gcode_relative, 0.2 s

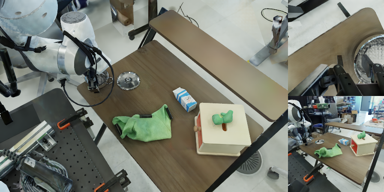R 446 255 32, 0 0 -100, 40 91 0, 38. Camera 324 -296 791, 29 45 -84, 84 -54 0

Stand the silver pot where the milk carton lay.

G91 G1 X0.4 Y0.0 Z-0.4
